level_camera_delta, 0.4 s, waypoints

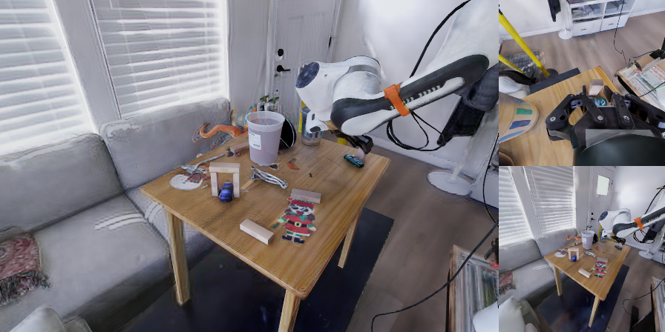R 354 379 726, 64 70 31, 44 0 -90, 46. Camera 433, 0 53 85, 100 -1 0

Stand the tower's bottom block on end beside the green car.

R467467470490510524500
